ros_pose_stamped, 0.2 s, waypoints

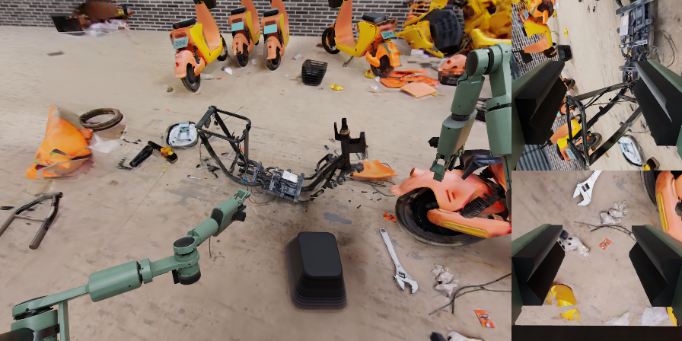R 665 -569 685, 2 -28 -96, 59 -77 23, 44. L 714 44 502, 82 -41 -40, -29 31 -91, 45. Base. Head 0 41. Camera 103 -2 1174, 76 1 -65, 0 -100 0
right_pose: {position: {x: 0.6650, y: -0.5695, z: 0.6854}, orientation: {x: 0.941, y: 0.309, z: -0.036, w: 0.135}}
right_gripper: {position: 0.0438}
left_pose: {position: {x: 0.7138, y: 0.0444, z: 0.5016}, orientation: {x: -0.384, y: 0.743, z: -0.443, w: 0.323}}
left_gripper: {position: 0.0451}
base: {forward: 0.0000, left: 0.0000, turn_left: 0.000}
head: {pan: 0.000, tilt: 0.717}

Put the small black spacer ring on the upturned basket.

right_pose: {position: {x: 0.6650, y: -0.5694, z: 0.6854}, orientation: {x: 0.941, y: 0.310, z: -0.035, w: 0.135}}
right_gripper: {position: 0.0430}
left_pose: {position: {x: 0.7139, y: 0.0443, z: 0.5018}, orientation: {x: -0.384, y: 0.743, z: -0.443, w: 0.323}}
left_gripper: {position: 0.0445}
base: {forward: 0.0085, left: 0.0044, turn_left: 0.005}
